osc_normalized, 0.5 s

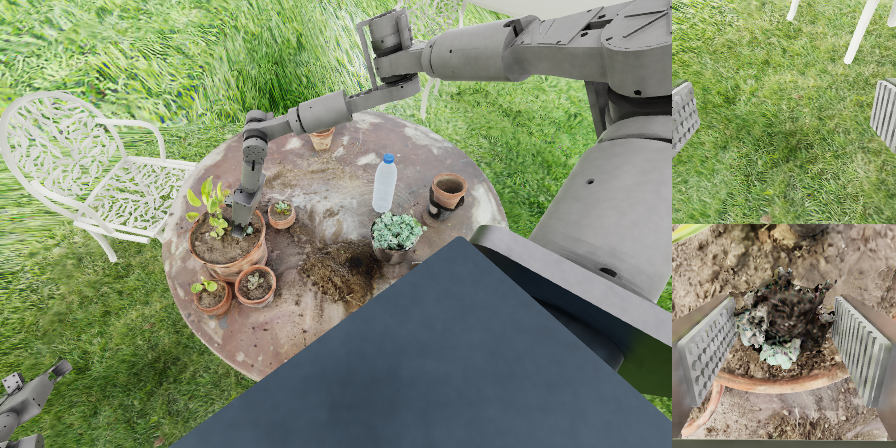R 593 -137 192, 26 17 -95, 64 -77 3, 49. L 601 454 41, 73 2 -68, 2 -100 -1, 81. Base. Head -36 54. Camera 47 -36 921, 45 -35 -82, -59 -81 1

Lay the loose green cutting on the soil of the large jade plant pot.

[0.005, 0.012, -0.045, 0.000, 0.006, 0.002, -0.20, 0.000, -0.002, -0.001, 0.000, 0.000, 0.000, -1.00, 0.001, 0.000, -0.001, 0.000, 0.000]
